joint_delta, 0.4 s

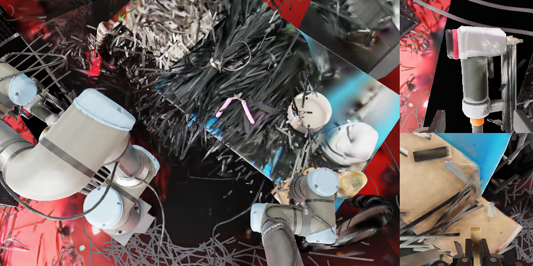R joints -61 -91 -139 -40 91 98, 378 -205 531, -1 0 -100, -93 -37 0, 10. L joints -1 -90 -118 -63 91 2, 138 711 640, 0 0 -100, 100 -5 0, 76. Camera 78 -17 1697, 26 17 -95, 54 -84 0

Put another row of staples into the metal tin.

R481512604391497626490 L500500500500500500499
